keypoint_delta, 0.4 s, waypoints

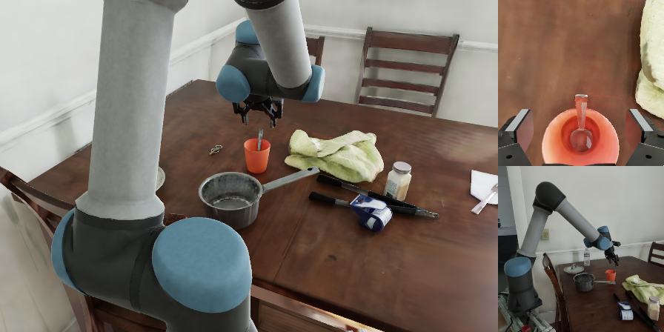R 32 478 971, 8 94 33, 97 0 -24, 67. Camera 625, 0 54 84, 100 -1 0

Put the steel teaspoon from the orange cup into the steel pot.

R507536521530500491469500507
